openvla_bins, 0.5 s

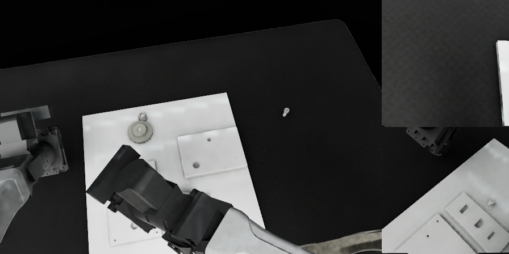R -102 153 649, -59 -1 81, 53 -76 38, 13. L -316 86 793, -12 -14 98, 98 -18 9, 28. Camera 763, 0 -46 -89

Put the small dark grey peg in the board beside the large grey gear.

119 153 153 118 141 115 0 128 128 128 128 128 128 95
